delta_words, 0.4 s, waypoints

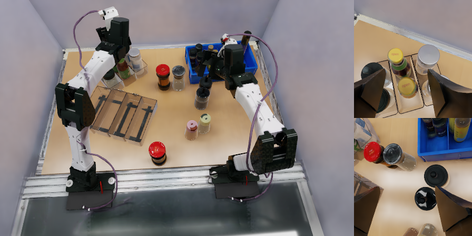R 124 713 591, -33 51 79, 92 35 16, 86. L -284 710 758, -42 36 83, 90 1 45, 65. Camera 955, 0 89 46, 100 0 0

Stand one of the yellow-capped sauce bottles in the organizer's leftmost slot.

R right 0 L left 4 down 13 near 2 tipaway 1 close 1
